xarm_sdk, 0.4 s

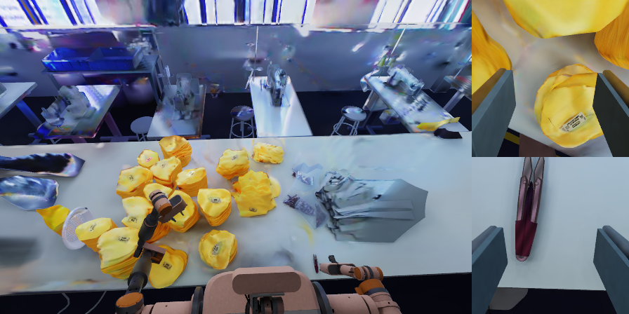R 248 -436 80, 35 8 -93, 1 -100 -8, 47. L 449 351 321, 16 -9 -98, 58 -80 17, 42. Camera -68 76 1349, 67 -3 -74, -4 -100 0
right.set_servo_cartesian([248.4, -436.3, 79.6, -175.2, -20.6, -1.2])
right.set_gripper_position(510)
left.set_servo_cartesian([449.3, 350.6, 321.4, 170.3, -4.5, 36.5])
left.set_gripper_position(454)

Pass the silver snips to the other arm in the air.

right.set_servo_cartesian([249.9, -428.8, 83.0, -175.1, -20.5, -2.1])
right.set_gripper_position(512)
left.set_servo_cartesian([449.3, 350.6, 321.3, 170.4, -4.5, 36.6])
left.set_gripper_position(453)
